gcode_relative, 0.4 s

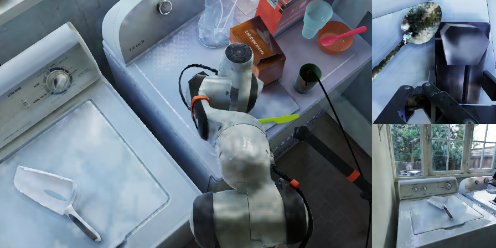R 517 -467 17, 0 1 -100, 90 -43 0, 59. Camera 216 -5 1295, 25 -24 -94, -68 -73 0

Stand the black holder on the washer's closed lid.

G91 G1 X-0.8 Y1.2 Z20.9 A-0.5 B0.2 C0.0 S19.0
